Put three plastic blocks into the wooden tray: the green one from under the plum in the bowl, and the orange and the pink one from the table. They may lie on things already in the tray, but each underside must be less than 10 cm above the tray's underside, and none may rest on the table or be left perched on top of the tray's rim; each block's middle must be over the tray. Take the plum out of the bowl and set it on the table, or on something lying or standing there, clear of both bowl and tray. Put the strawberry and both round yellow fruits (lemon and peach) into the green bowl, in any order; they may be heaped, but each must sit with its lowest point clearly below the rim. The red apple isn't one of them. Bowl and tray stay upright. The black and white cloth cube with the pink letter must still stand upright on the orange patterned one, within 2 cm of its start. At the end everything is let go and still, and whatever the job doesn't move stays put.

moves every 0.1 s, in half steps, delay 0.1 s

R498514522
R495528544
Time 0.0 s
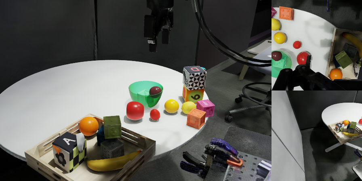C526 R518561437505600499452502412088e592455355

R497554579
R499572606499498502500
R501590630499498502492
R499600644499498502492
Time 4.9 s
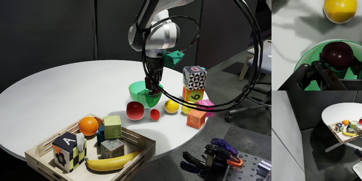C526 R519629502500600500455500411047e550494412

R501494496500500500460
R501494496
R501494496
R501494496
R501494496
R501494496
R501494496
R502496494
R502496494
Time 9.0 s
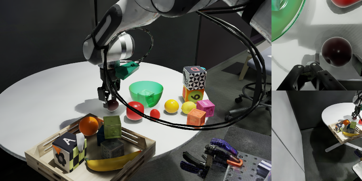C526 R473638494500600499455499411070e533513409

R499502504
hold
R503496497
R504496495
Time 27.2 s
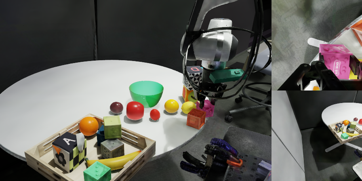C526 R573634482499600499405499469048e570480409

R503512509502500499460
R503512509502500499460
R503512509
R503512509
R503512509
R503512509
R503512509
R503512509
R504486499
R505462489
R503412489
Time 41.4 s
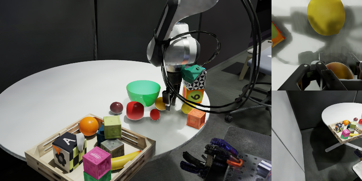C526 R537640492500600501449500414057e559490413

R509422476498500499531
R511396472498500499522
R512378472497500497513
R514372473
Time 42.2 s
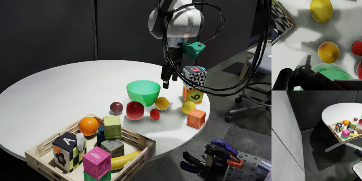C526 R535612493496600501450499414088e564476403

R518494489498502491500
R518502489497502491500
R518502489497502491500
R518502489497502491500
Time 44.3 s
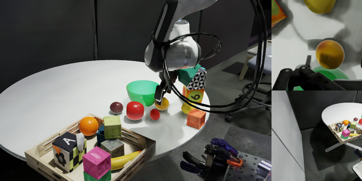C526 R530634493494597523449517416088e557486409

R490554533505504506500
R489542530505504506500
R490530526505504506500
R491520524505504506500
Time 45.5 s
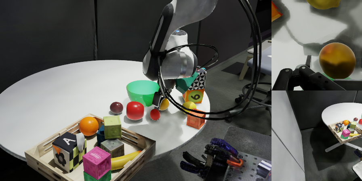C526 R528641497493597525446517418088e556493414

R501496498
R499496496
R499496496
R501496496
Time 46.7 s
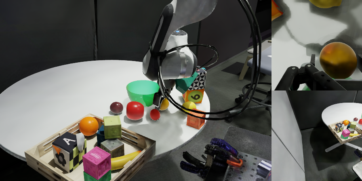C526 R528640498493596525447518417062e556493414

R501496496500500500460
R501498496500500500460
R501500496500500500460
R501498496500500500460
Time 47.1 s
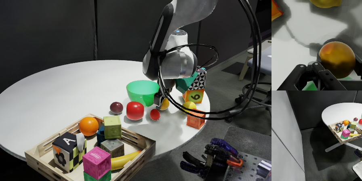C526 R528640497493597525447518417057e556493414

hold
hold
hold
hold
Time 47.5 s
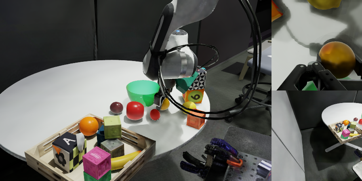C526 R528640497493597525447518417057e556492414

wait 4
R516488480
R534474458
R546448445
R553424443496498501490
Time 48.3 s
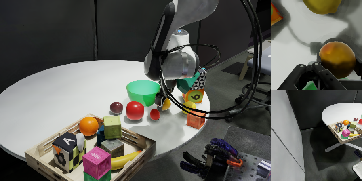C526 R532637493493596526447518417057e558487411

R541388454490498499490
R529362467482498497490
R508344481476496495490
R493336494475496493490
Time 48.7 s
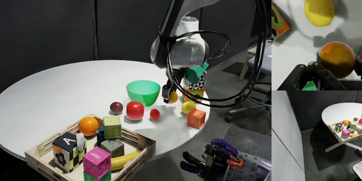C526 R535619489493598519448512416057e563477402

R458372523476496491490
R426414553474500488490
R396468590475502486490
R381510619475502484490
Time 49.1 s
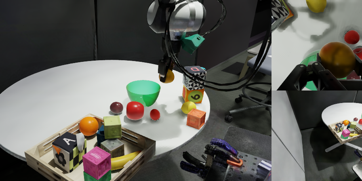C526 R526603491493599507450503413057e564473397

R402566617484502485490
R427608605490504484490
R462636576494504486490
R484640554495504488490
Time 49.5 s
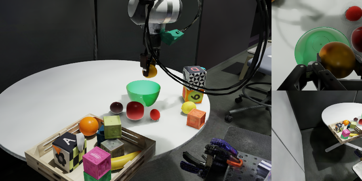C526 R512613503497600500451498413057e556485407

R495622538497504491490
R498604533500504494490
R500582527502506494490
R502568521503506497490
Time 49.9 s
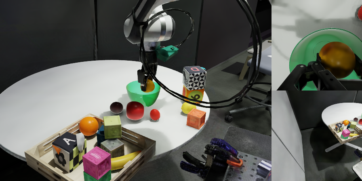C526 R512627503499600499451498413057e552495413

R501558517503506497490
R502556513
R502542515
R502532515
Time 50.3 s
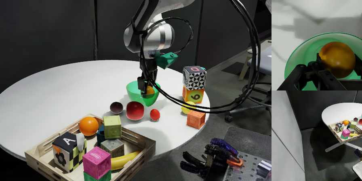C526 R513632503500600499451499413057e551497415

R501522517
R501518519
R501516519
R501516519
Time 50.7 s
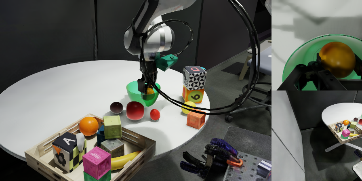C526 R513633503500600499451499413057e551499415

R501516517501504498514
R500516513501502498509
R502512509501500498509
R501506504
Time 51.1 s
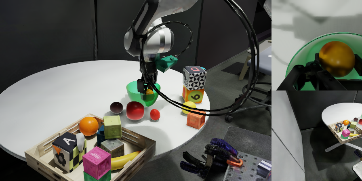C526 R513635505499600500449499414066e550500416

hold
R501496498
R501496496
R504496495
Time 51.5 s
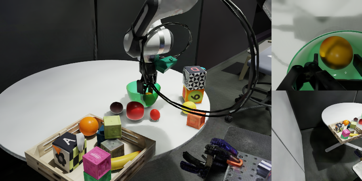C526 R512635506500600500449500414066e551501416

R504496495
R504496495
R504496495
R504496495
R504496495
R502496494
R502496494
R508474486
R514450475
R522412467500510500500
R533382460498518499500
R549366433498534499500
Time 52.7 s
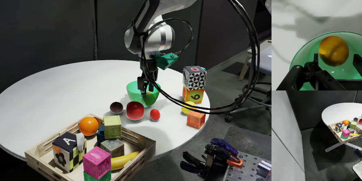C526 R514628504499600501446500416066e553494413

R563364408498546499500
R573386374499560498510
R577408348498568499510
R588440347498580499516
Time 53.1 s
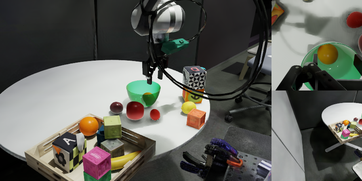C526 R524609490501600499423500436077e559477400

R597462358502586501508
R618490420504588501510
R632512479503586503500
R628532532503570503500
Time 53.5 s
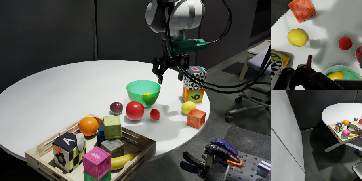C526 R542608478502600498404501473088e565469392

R614546565505558504500
R579558565505540504500
R549566559504528501500
R517554547504516501500
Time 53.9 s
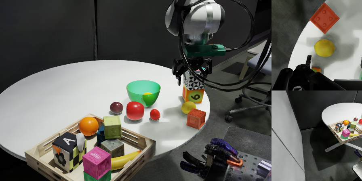C526 R557614483501600498400501493088e566470396

R498536541504508501500
R488520534504504501500
R486510531505504504500
R487506530505504504500
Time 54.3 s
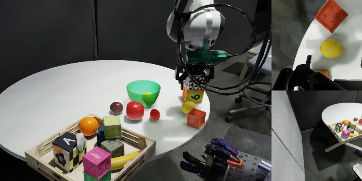C526 R557617484501600498400501495088e565473399

R489506528505504504500
R493506523
R497508516
R500506508
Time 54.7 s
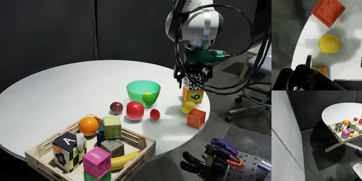C526 R556617487500600500400500497088e564474400

R499504502
hold
hold
R501496498
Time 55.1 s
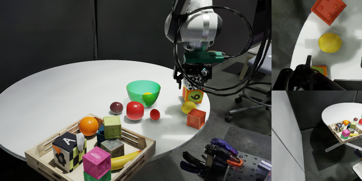C526 R556618488500600500400500496088e564475400

R501496498
R501496498
R501496498
R501496498
R501496498
R501496498
R499520502
R497544503
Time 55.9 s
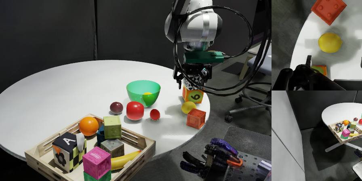C526 R556618488500600500400500496088e563475401

R497568503
R499590504
R503596505
R504594507
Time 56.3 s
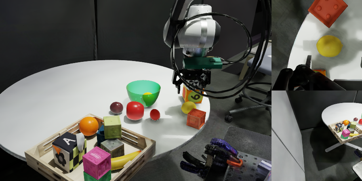C526 R555626487499600500400499496088e562479404

R504582507
R502570507
R502560507
R500552506
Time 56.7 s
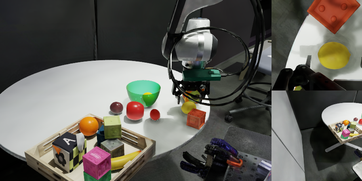C526 R556636486500600500400500496088e560484410

R500538506
R500526506
R500518506
R498512506
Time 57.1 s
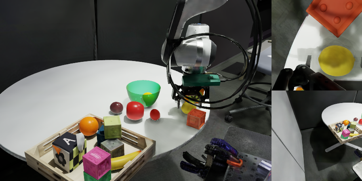C526 R556640487500600500400500496088e560487412

R499510504
R499508502
R500506500
hold
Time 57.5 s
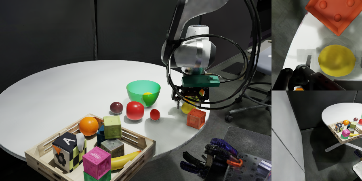C526 R556641487500600500400500496088e560488413

hold
hold
R500498500500500500460
R500498500500500500460
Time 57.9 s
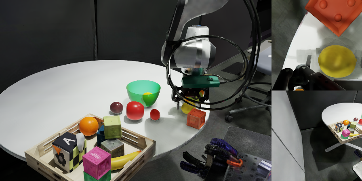C526 R555641487500600500400500496080e560488413

R500498500500500500460
R501498498500500500460
R501498498500500500460
R501500496498500499460
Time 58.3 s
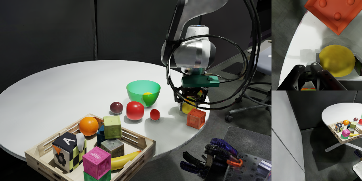C526 R555641488500600500400500496061e560488413

R501500496498500499460
R501500496498500499460
hold
hold
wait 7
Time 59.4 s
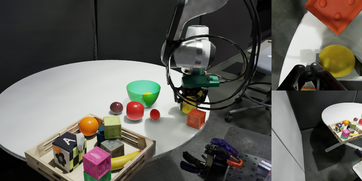C526 R555641487500600500400500496061e560488413

hold
hold
hold
R503476489
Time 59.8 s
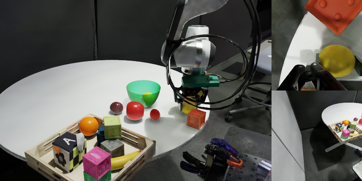C526 R555641487500600499400500496061e560488412

R506452481
R499410477
R489370474502498501490
R456346460504492501490
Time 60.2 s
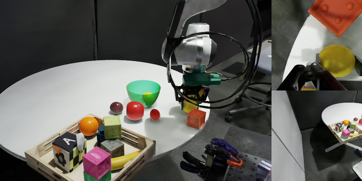C526 R555633486501600498400500495061e560482407

R428338441504486501490
R397352434504478501490
R378368432502472501490
R368396473502462501490
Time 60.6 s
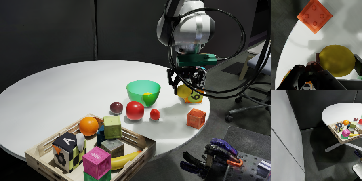C526 R542615480500600498401500484061e561473397

R368416515504456501490
R377446582504452499490
R383472638504448499490
R393506677504446499490
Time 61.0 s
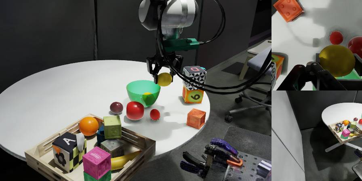C526 R522603483499600498407498462061e558473394

R399540699503446497490
R405584684503450497490
R406614666502454499490
R424634621502466499490
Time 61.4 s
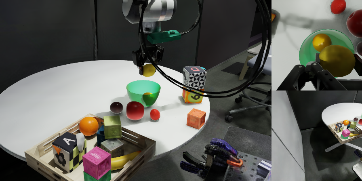C526 R510608505500600499420499440061e551487406

R443640585502478499490
R468618551504488501490
R483590530504492501490
R491556524505496504490
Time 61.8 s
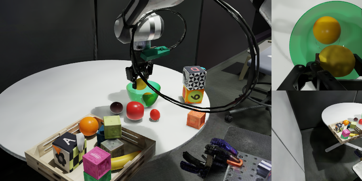C526 R505630510503600497425500434061e546505416

R491532522507498504490
R489514524507498506490
R489506524507498506490
R489502524507498506490
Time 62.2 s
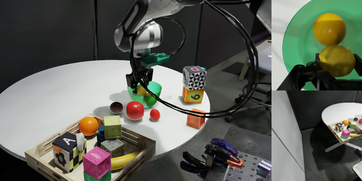C526 R505633510503600496426500433061e546508417

R489502524507498506490
R489502522507498506490
R490502518507498504490
R494504513506500502514
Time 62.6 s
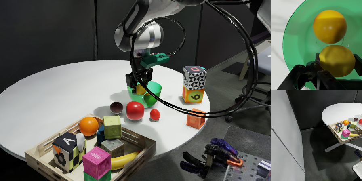C526 R504633512500600498426499433061e546509418

R498504508502500501509
R499502504500500500509
hold
hold
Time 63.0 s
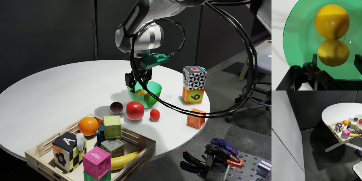C526 R503633514499600500426499433070e546509418

hold
R501500496
R501500496
R501500496
R501500496
R501500496
R501500496
R501500496
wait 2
R505476489
R510454480
R517418465
R524386449
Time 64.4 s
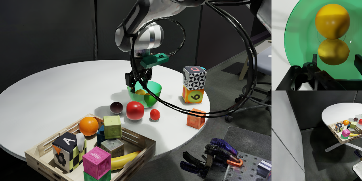C526 R504631514499600500426500433070e547506417

R543384406499504498500
R559394367
R568434343499506498508
R572468338501508498508
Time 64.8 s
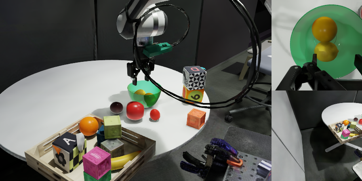C526 R507617504500600498426499433072e550493411

R573502340502508499507
R575524347504508499500
R565534373504506499500
R555536400504506501500
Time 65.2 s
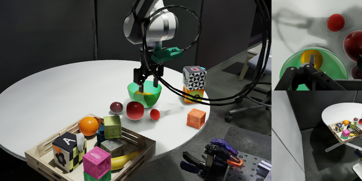C526 R516621484501600498424499435079e553482403

R536518436506506502500
R522500463505506504500
R509488478505506504500
R504480487505504504500
